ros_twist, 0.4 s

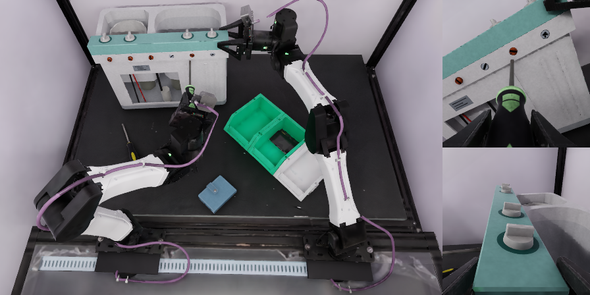R 539 52 312, 4 100 3, 100 -4 -1, 57. L 348 136 265, 99 11 -5, 7 -86 -50, 31. Camera -176 22 955, 47 3 -88, 4 -100 -1

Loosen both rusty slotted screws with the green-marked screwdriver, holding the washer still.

right_twist: {linear: {x: 0.000, y: 0.000, z: 0.000}, angular: {x: 0.00, y: 0.00, z: 0.00}}
right_gripper: {position: 0.051}
left_twist: {linear: {x: 0.017, y: -0.007, z: -0.001}, angular: {x: 0.05, y: 0.01, z: 0.00}}
left_gripper: {position: 0.019}
